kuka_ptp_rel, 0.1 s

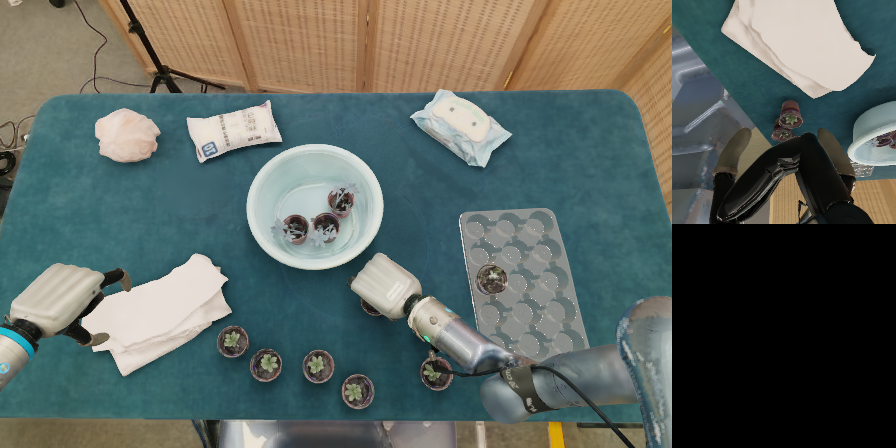R joints 62 -88 -3 -94 -52 51 -42, 378 -92 49, -18 18 -97, 70 72 0, 50, tips -20 91 123, -36 132 143, -29 81 87, -42 78 75, -55 82 61. L joints 2 -58 -56 -105 127 3 -29, 359 327 177, -18 -49 -85, 94 -33 0, 68, tips 33 80 127, 49 138 137, 46 76 89, 53 76 66, 69 76 56. Camera 209 -26 859, 37 0 -93, -6 -100 -2

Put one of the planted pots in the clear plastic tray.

R: PTP_REL {A1 0.00, A2 -0.03, A3 0.00, A4 0.00, A5 0.10, A6 0.03, A7 -0.01}
R: GRIP(37.9)
L: GRIP(73.7)
